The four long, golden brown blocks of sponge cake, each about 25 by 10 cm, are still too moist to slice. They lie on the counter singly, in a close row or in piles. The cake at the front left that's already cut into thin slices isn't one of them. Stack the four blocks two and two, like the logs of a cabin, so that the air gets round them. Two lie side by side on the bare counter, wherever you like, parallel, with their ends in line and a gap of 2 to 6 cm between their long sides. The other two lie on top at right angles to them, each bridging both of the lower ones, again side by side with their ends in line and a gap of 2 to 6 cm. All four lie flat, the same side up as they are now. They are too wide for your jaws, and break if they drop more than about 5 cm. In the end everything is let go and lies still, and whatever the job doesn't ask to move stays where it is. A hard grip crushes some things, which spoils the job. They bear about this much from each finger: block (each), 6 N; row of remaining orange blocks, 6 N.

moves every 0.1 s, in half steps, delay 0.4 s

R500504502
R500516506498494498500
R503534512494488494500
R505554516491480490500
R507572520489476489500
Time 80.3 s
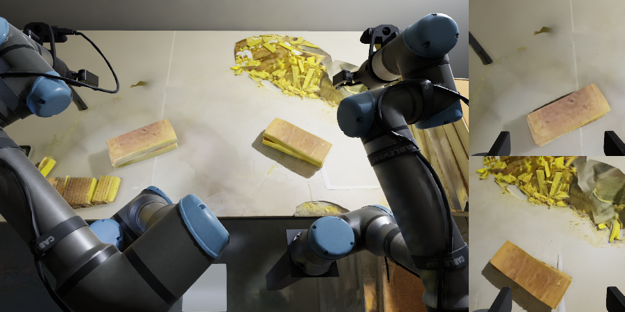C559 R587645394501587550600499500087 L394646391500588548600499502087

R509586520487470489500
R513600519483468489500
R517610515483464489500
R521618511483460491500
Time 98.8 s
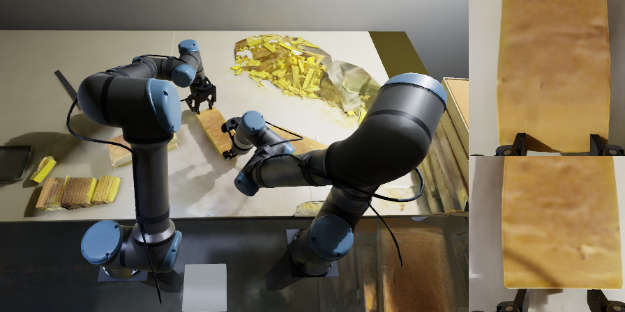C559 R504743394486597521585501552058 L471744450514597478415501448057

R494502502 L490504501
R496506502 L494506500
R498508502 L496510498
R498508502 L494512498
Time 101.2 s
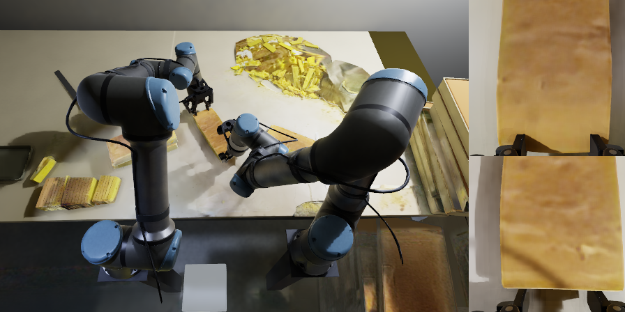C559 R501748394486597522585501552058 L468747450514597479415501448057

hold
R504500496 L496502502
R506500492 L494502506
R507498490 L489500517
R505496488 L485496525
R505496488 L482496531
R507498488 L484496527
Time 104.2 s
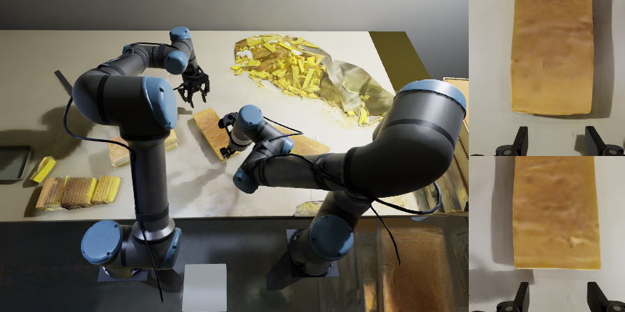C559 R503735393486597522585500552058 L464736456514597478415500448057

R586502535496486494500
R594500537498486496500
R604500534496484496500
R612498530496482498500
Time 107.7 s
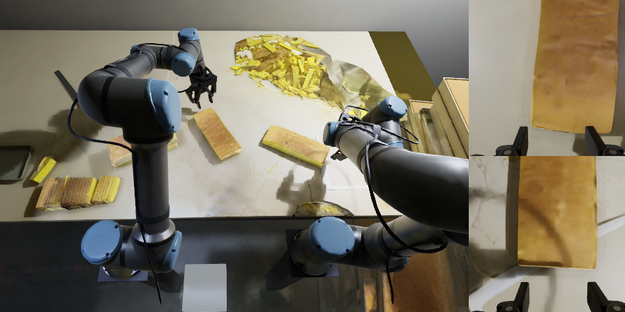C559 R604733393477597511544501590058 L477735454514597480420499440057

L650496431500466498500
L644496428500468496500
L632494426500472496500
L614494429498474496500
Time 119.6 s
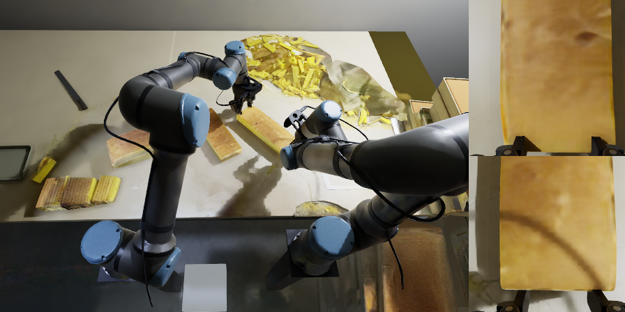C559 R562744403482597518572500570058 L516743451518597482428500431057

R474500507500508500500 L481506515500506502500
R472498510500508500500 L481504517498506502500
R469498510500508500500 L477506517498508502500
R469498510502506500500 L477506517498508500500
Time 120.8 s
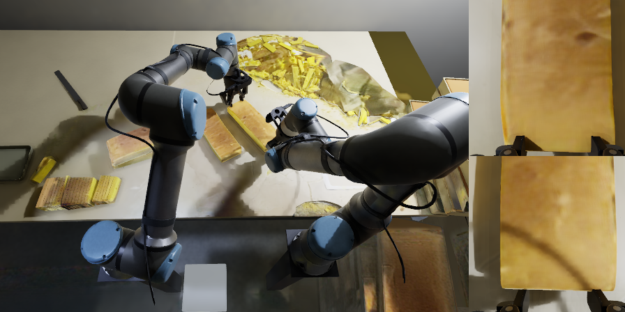C559 R545743407484597520580501560058 L507743461516597479419500441057

R476500509502506498500 L483508513498506500500
R478500509500506500500 L485506513
R480500507 L485506511498504500500
R482500507500504500500 L486506509498504500500
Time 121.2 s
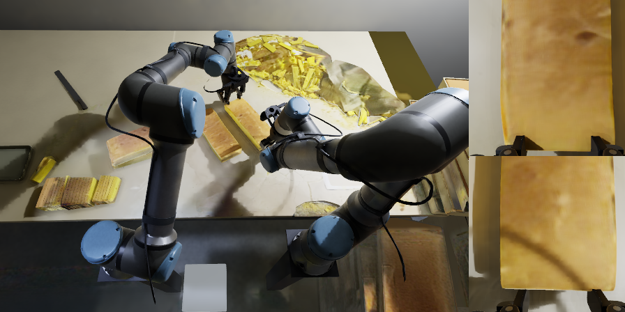C559 R540743409485597521583501556058 L503743464514597479417500444057

R486502505 L488510507
R486502507502504498500 L488510509500504500500
R488502505 L488508507
R488500505500504500500 L488508507
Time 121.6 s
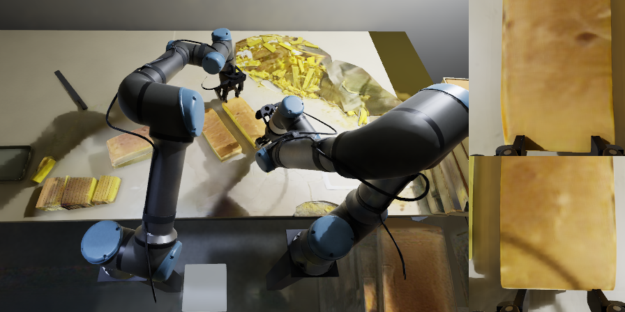C559 R536743410486597521584501554058 L501743466514597478415500447057

R490500507 L490508507498502502500
R492500504 L492508504
R496504502 L494510502
R500506502 L496512500
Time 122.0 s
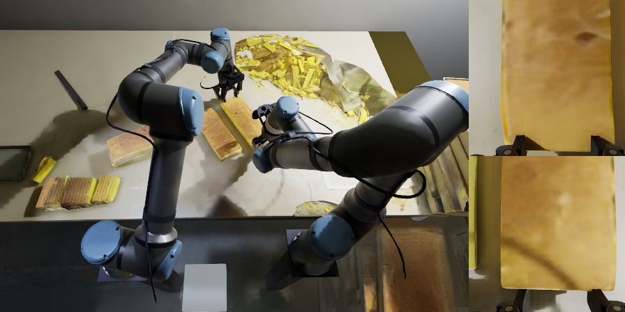C559 R533744410487597522585500552058 L500743467514597478414501448057

R500508502502502500500 L496514500
R500506502 L496514500
R500506500 L496514500
R502506502 L494514500
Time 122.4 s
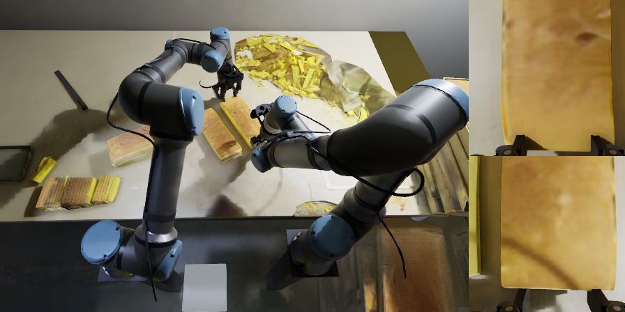C559 R532744411486597521586501551058 L499744468513597478414500449057

R502506502 L494512498
R502506500 L496512498
R502506500 L496512498
R504506500 L498512498
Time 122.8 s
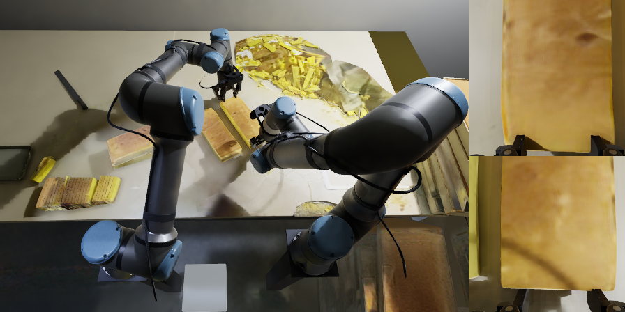C559 R532745411486597522586500551058 L499745468513597478414500449057

R504506502 L498512498
R504506500 L496514498
R502506500 L496514498
R502506500 L496514498
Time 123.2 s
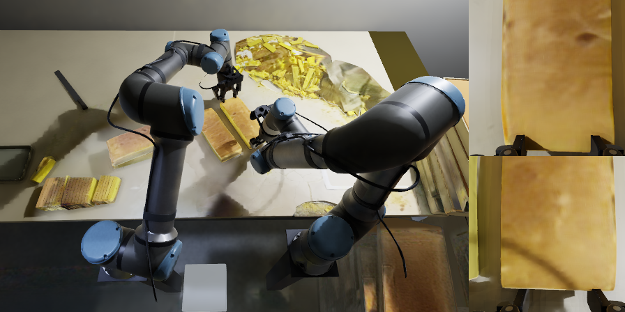C559 R531746411486597522586500551058 L499746468513597478414500449057

R502506500 L496512498
R504504502 L496512498
R504502500 L498510498
R504502500 L498508498
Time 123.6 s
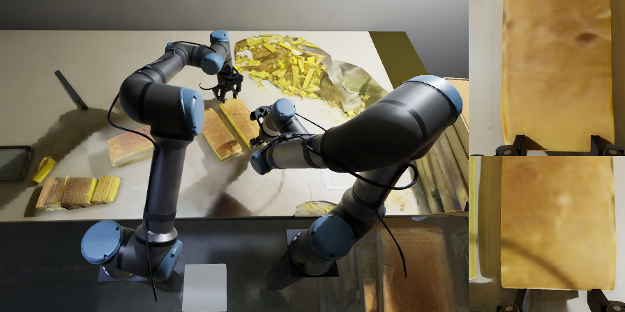C559 R531747411486597522586500551058 L499747468513597478414500449057

L498508498
L496506498
L498506500
L498504500
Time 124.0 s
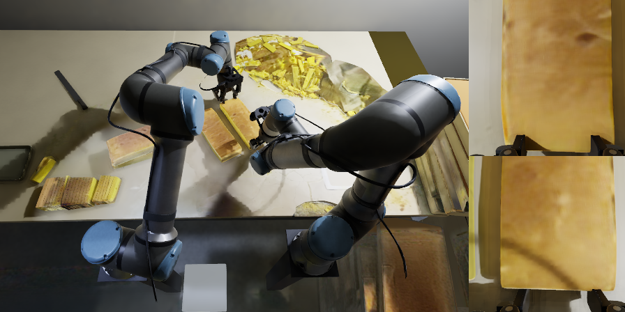C559 R531748411486597522586500551058 L499747468513597478414500449057

hold
hold
hold
R504500498 L496502502
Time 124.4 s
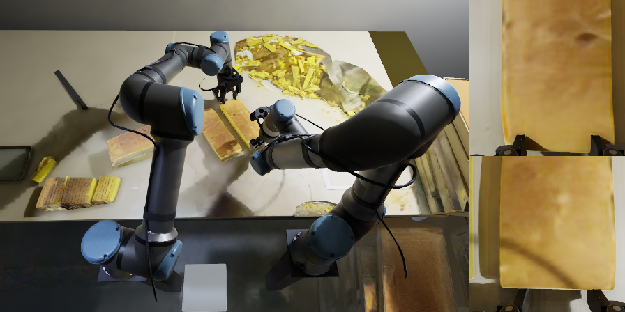C559 R532748411487597522586500551058 L499748468513597478414500449057

R506500494 L494502506
R507500490 L489500517
R507498488 L485496525
R507496488 L484494531
R505496490 L487496523
R502486496 L493486514
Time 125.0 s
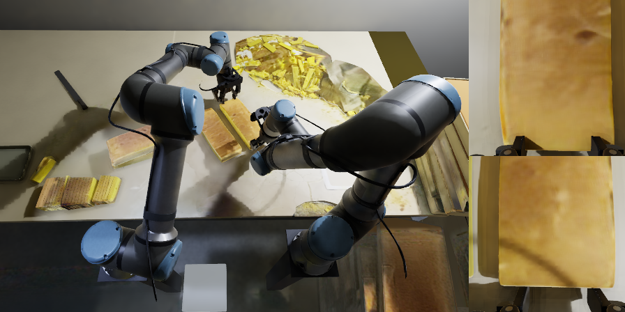C559 R532748410487597522586500551058 L498748469513596477414499449057

R500476500 L496476506
R498466502 L498464506
R498466502 L496460506
R498466502 L496458506
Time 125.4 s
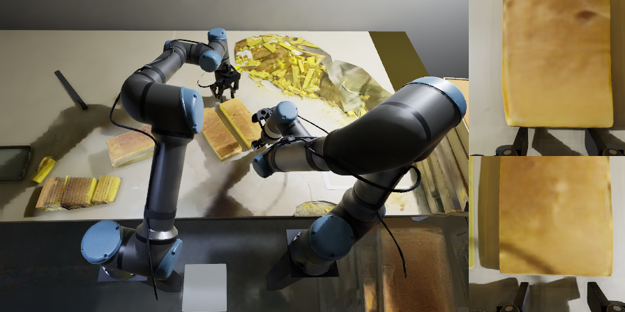C559 R533747408487597522586500551058 L496748473513596477414499449057

R498466502 L496460506
R500466502 L498458508
R500466502 L498460506
R500478502 L498472504
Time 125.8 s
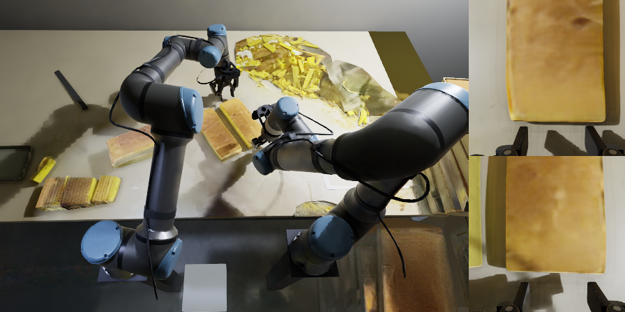C559 R533741409487597522586500551058 L495743473513596477414499449057

R500490502 L498484504
L498492504
L498492504
L498494504
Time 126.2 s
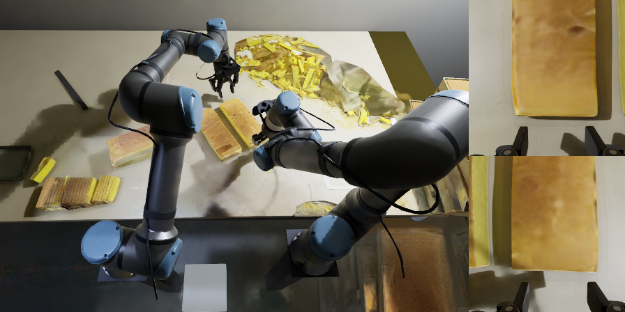C559 R533736409487597522586500551058 L495737473513596477414499449057

L498494504
L500494502
L500496502
hold
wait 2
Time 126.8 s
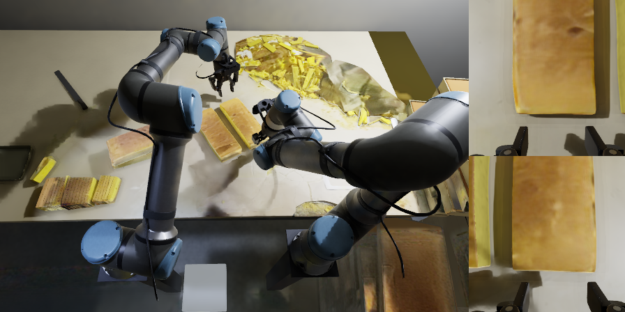C559 R533736409487597523586500551058 L495736474513597477414499449057

L490498501
L458488502500492500500
L410476505500482500500
L362462504500470500500
L323452496500462500500
L292446478500454500500
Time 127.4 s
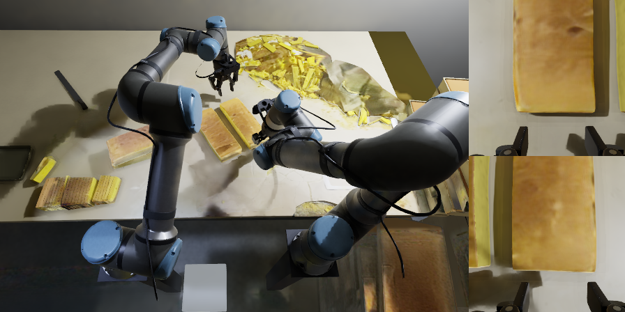C559 R533736409487597522586500551058 L493736474513597477414500449057

L271444457500448500500
L258446430500442500500
L256452404500438500500
L265458375502434500500
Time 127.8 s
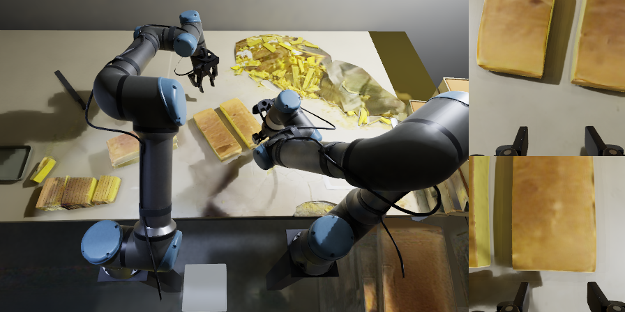C559 R533736409487597522586500551058 L464728474517597481428499431057

L281468352502432500500
L306478333500432500500
L334490323500434500500
L366500321500436500500
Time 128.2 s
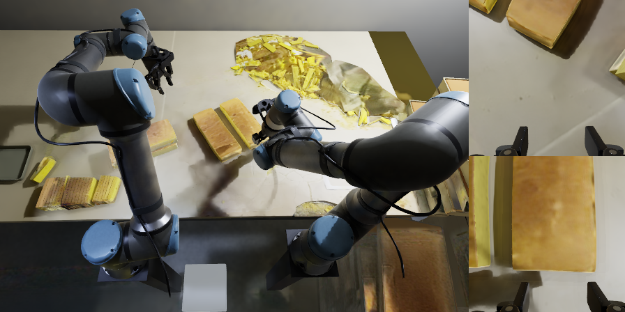C559 R533736409487597522586500551058 L420719458523597489459500409057

L396512324500438500500
L425520336500442498500
L450526353500448498500
L469528376500456500500
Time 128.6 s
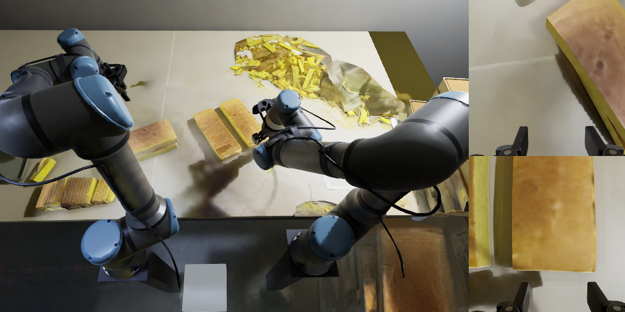C559 R533736409487597522586500551058 L387716427525597500500500400057

L482526399500464500500
L490522426500474500500
L496514456500484500500
L499506482500492500500
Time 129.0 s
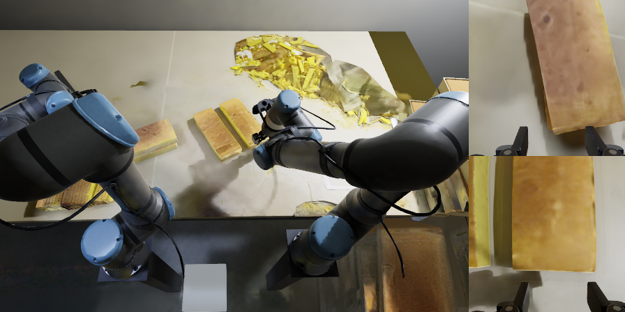C559 R533736409487597522586500551058 L376720399525597508533500405057

L502502494
hold
hold
hold
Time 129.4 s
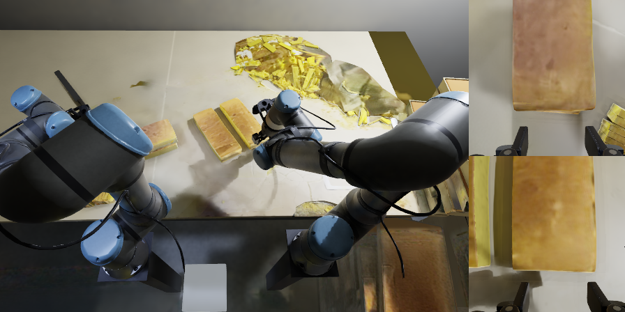C559 R533736409487597522586500551058 L375723389523597511544500410057

hold
R494498502500498500500
R476496509500490498500
R451490521498478498500
R426486530498464496500
R404482537498454496500
R384480539498444496500
R366476542498438496500
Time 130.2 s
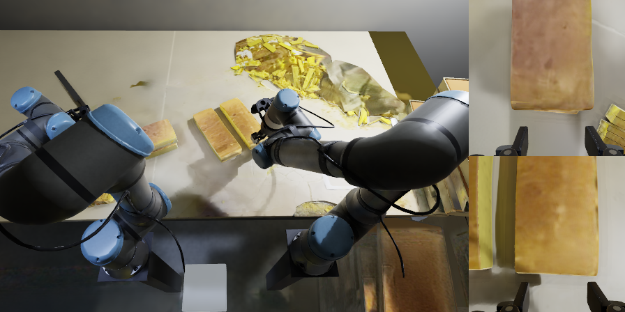C559 R530735411486597521583499555058 L375723389523597511545500411057

R354476538498432498500
R346476535498428498500
R341480527498426500500
R339480521498426500500
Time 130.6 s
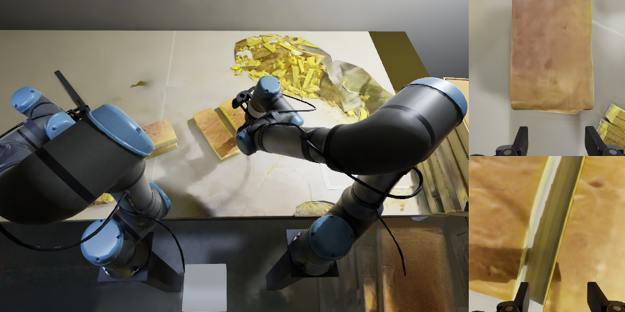C559 R510731418483597515561499579058 L375723389523597511545500411057

R342482511498428502500
R348484505498430502500
R360486498498434504500
R371490493500440504500
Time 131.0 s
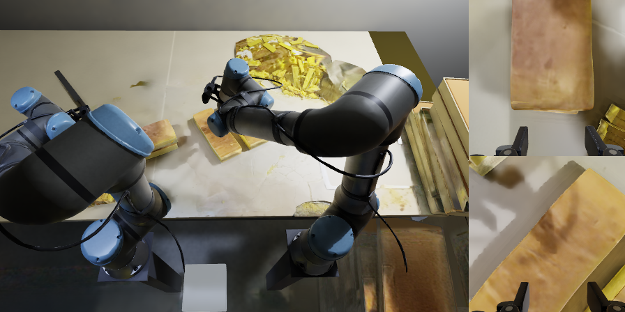C559 R482727424478598505520500598058 L375723389523597511545500411057

R391492488500448504500
R411496487500456504500
R433496490498468502500
R458498492498480502500
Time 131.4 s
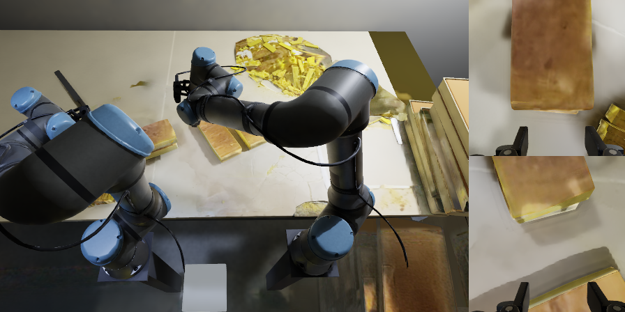C559 R456724424477597494478501597058 L375723389523597511545500411057

R482498495500492500500
R496500498
hold
hold
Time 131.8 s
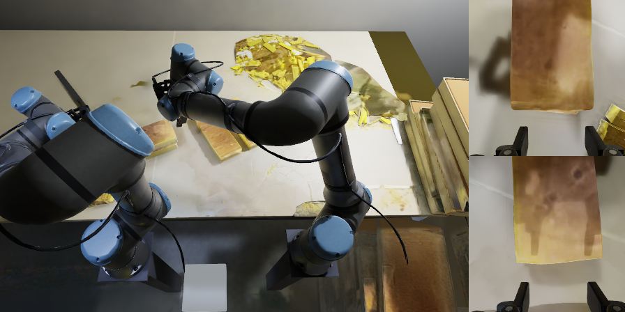C559 R442723422477597488457500590058 L375723389523597511545500411057

hold
R500512500 L500512502
R500522500 L500522504
R502532500 L500530504500502500500
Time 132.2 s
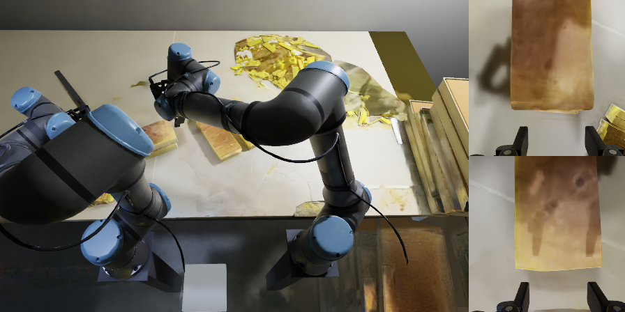C559 R442723422477597488456500590058 L375723389523597511545500411057

R504528500 L500526504
R502526500 L500526502
R502524500 L500524502
R502524500 L500522500
R502522500 L500518500
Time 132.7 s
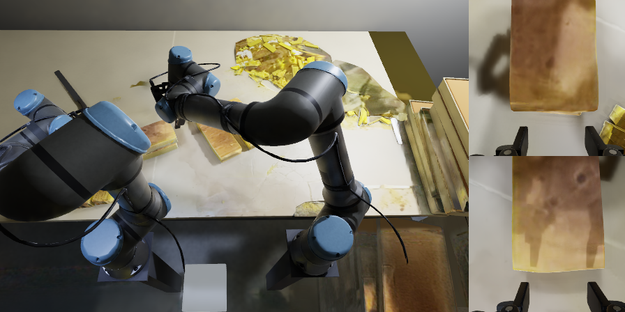C559 R442727422477597489456500590058 L375727390523597511544500410057

R502520500 L502518500
R502518500 L502516500
R502516500 L500516500
R500516500 L500514500
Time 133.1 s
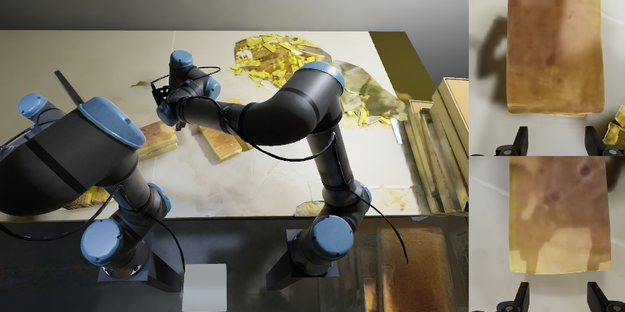C559 R442731422477597489456500590058 L375731390523597511544500410057

R502514500 L500514500
R502514500 L500510500
R502512500 L500510500
R500512500 L500510500
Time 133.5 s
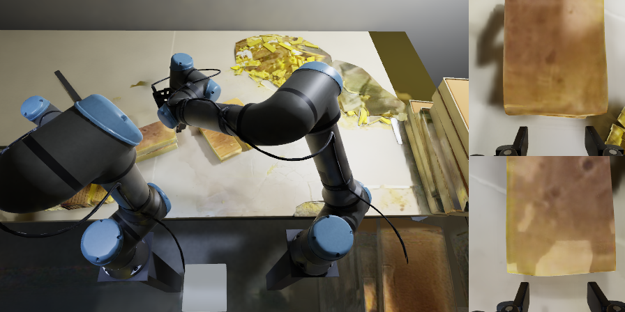C559 R442733422477597489456500590058 L375734390523597511544500410057

R502510500 L500510500
R502510500 L500508500
R502508500 L500506500
R502508500 L500506500
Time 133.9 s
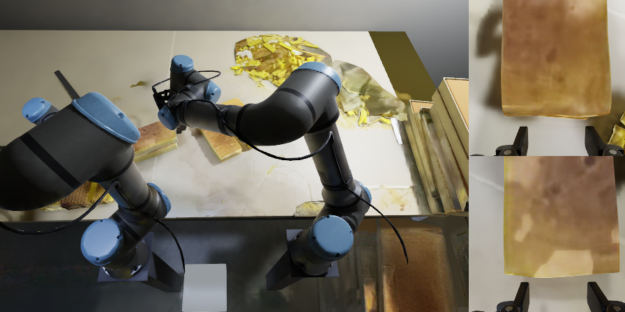C559 R442735422477597489456500590058 L375735390523597511544500410057

R502508500 L500508500
R502508500 L500506500
R502508500 L502506500
R502508500 L500506500
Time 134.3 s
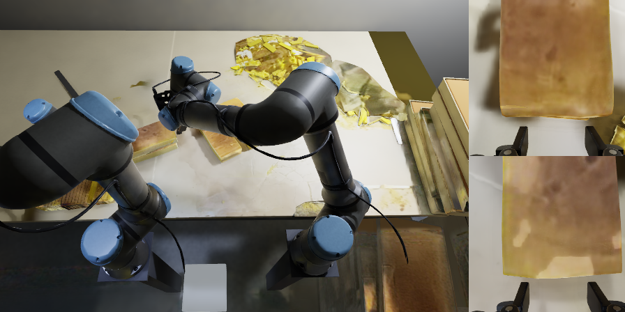C559 R442736422477597489456500590058 L375736390523597511544500410057

R502510500 L500508500
R502510500 L500508500
R502510500 L500506500
R502508500 L500506500
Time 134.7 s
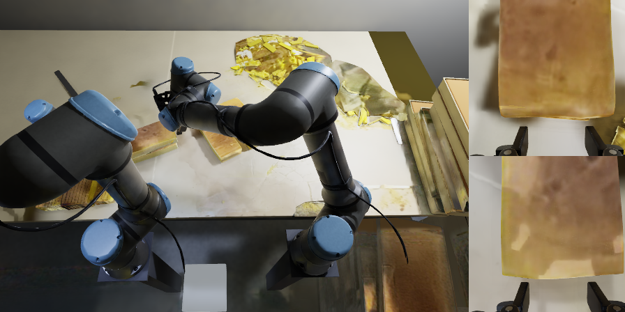C559 R442737422477597489456500590058 L375737390523597511544500410057

R500506500 L500506500
R502504500 L500504498
hold
hold
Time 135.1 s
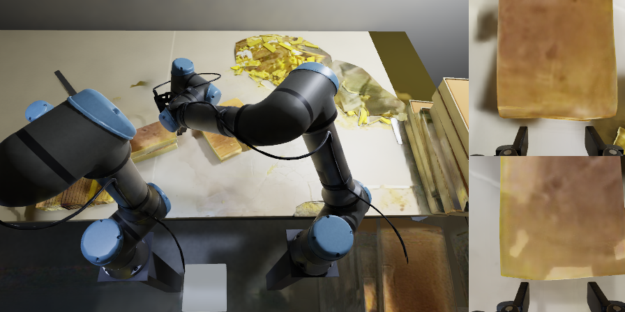C559 R442738422477597489456500590058 L375738390523597511544500410057

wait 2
R496502498 L506500504
R492502496 L512500507
R488500495 L519500509
R488498497 L517500509
R490498497 L512500507
R492500496 L508500506
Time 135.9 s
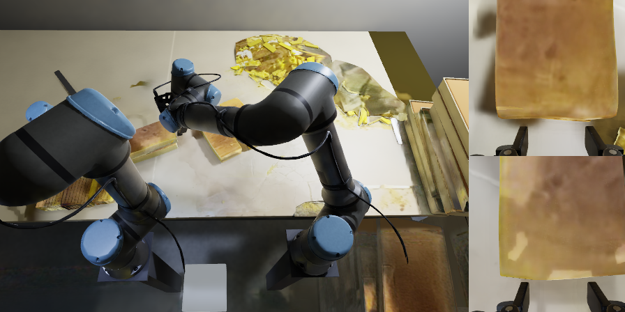C559 R442739422477597488456500590058 L376738390523597511544500410057

R492500496 L508500506
R494500498 L506500504
R496500498 L504500502
R496498498
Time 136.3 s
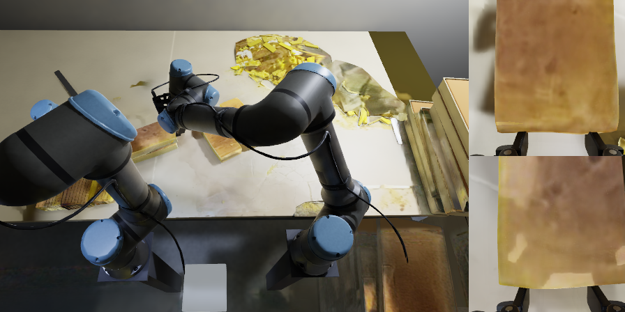C559 R440739421477597489456500590058 L378738391523597511544500410057

hold
R498494498 L500494502
R498490498 L500490502
R500478498 L500478502
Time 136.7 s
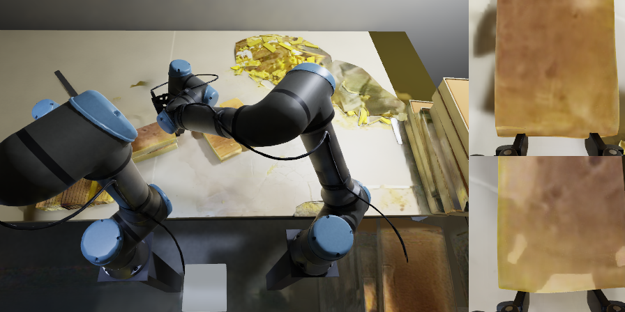C559 R440739421477597489456500590058 L379738392523597511544500410057

R498466500 L500472502
R498466500 L500470502
R498478502 L500484502
R498488500 L500494502
R498492500
R498494500
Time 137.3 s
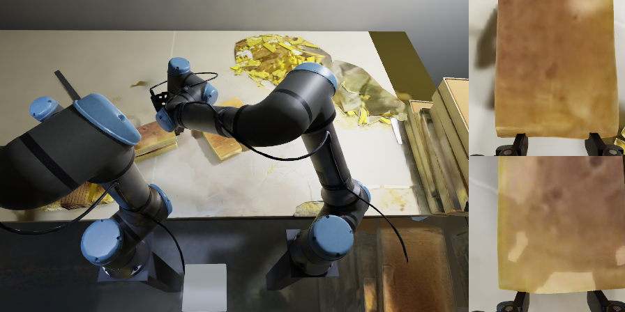C559 R440735421477597488456501590058 L379734392523597511544500410057

R498494500
R498494500
R498494500
hold
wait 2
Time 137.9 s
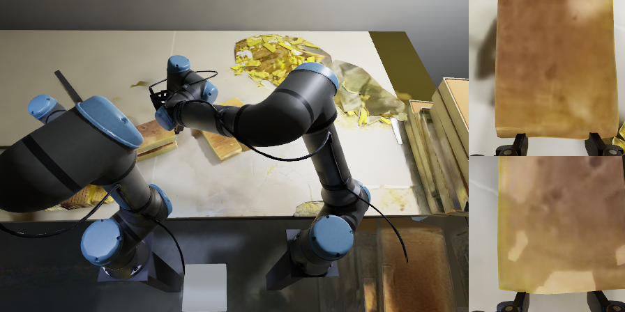C559 R440734421477597488456500590058 L379734392523597511544500410057

hold
R512500501 L512500501
R524500503 L524500501
R534502504 L534500502
R534502506 L534498502
R534502506 L534498502
R534502504 L534500500
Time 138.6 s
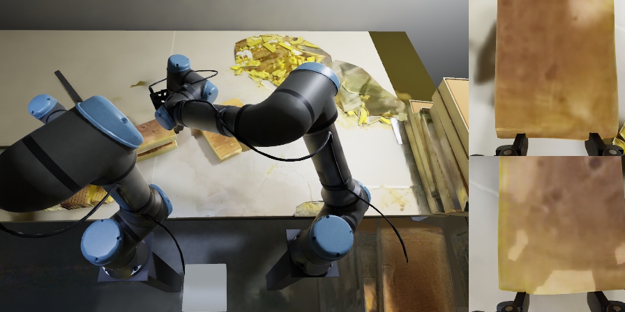C559 R441733421477597489456500590058 L381734392523597511544500410057

R534502504 L534500500
R530502504 L530500502
R530500504 L530500502
R530502504 L532500502
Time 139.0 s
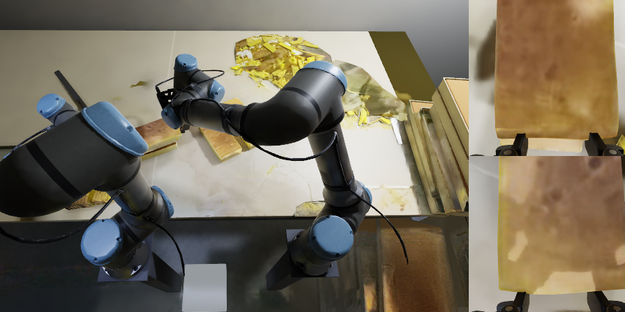C559 R447734422477597489456500590058 L387733393523597511544500410057

R534502504 L534500502500498500500
R534502506 L534498502
R534500504 L534500502
R534500504500498500500 L534500502
